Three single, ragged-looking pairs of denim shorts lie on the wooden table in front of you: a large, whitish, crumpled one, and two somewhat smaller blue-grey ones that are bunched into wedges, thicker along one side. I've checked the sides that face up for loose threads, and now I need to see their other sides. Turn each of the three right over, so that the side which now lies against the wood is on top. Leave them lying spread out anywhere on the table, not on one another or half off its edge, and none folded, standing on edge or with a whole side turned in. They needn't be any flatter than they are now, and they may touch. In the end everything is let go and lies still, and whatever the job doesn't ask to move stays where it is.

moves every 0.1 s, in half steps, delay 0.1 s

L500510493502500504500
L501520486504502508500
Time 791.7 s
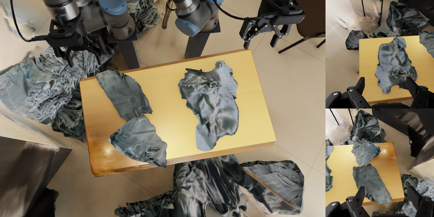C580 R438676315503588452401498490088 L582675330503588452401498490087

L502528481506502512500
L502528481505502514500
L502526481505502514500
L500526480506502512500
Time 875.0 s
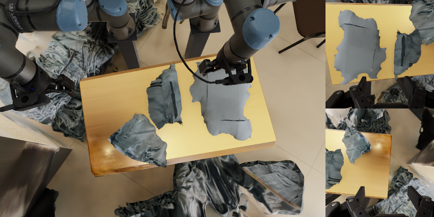C580 R417678286508598482404503471088 L548690315489599499402489485082

R515512471507496500500 L532490507498500506500
R513510477 L527492508
R512510474504498501500 L525492507499500504506
R513510477504498501500 L528490506499502504506
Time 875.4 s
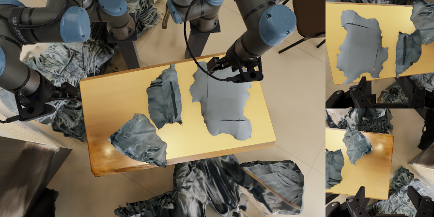C580 R420680282508599486405504469088 L554688316486599499402486485082

R515512471507496500500 L532488507498502506506
R515512474507496500500 L532488507501500506500
R515512471506496499500 L531490506498500506500
R516512472506496499500 L531488506498500506500
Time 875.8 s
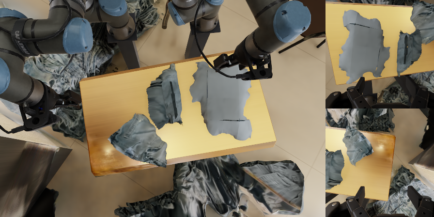C580 R422682277508599490406505468088 L560687318482598498403482486087

R515512471506496499500 L531490506498500506500
R513510477504496501500 L525492507
R513512477504496501500 L515494504
R514512475506496499500 L506498502
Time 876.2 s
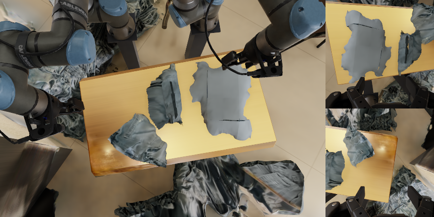C580 R424684272508599493406505466088 L564685319480598497403479486087

R516516472507496498500
R516516472507496498500
R515516474506494499500
R516514472506494499500
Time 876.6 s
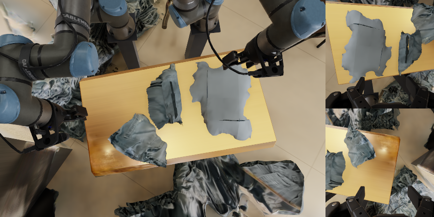C580 R426687268509599497407508464088 L565685319480598497403479486087

R517514475507494498500
R514512478506496499500
R513514480507496498500
R514516478505496496500
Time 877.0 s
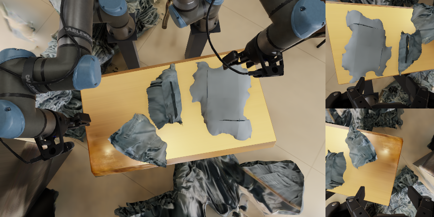C580 R429689264510599501408510461088 L565685319480598497403479486087

R516520477508494493500
R516522477508494493500
R514522478508494493500
R514520478506494495500
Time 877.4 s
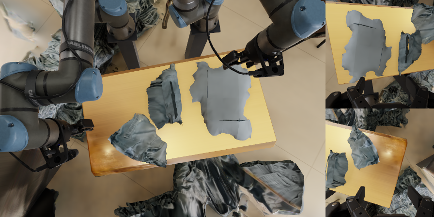C580 R431692260513599505410514459088 L565685319480598497403479486087

R514520478506494495500
R511516483505496496500
R512518484505494494500
R514520485506494492500
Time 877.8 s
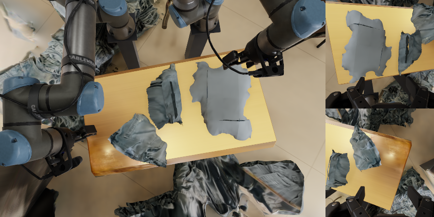C580 R434696256516598510412519456088 L565685319480598497403479486087

R516524482509492489500
R516526482509494489500
R513526483507492490500
R513526483507492490500
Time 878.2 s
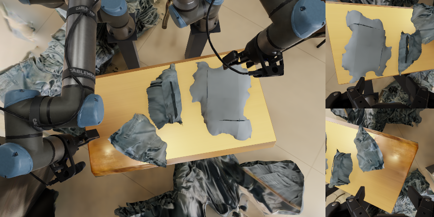C580 R437700253522596515416527454088 L565685319480598497403479486087

R513524483507492490500
R515526484509494489500
R515526484509494489500
R514526485509492489500
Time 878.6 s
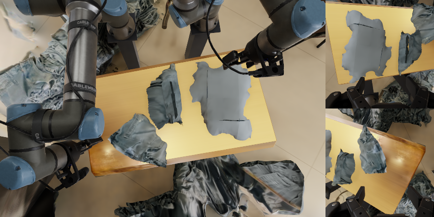C580 R439704251527594520419533452088 L565685319480598497403479486087

R514526485509492489500
R511522489507494490500
R511522486507494490500
R511524486507494490500
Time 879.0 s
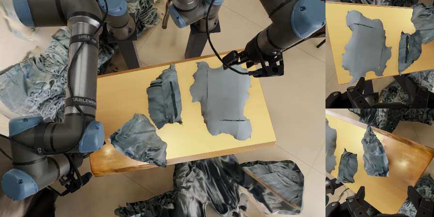C580 R441708248532591526424541450088 L565685319480598497403479486087

R515528484509492489500
R514528485509492489500
R515526484507492488500
R510522487505494491500
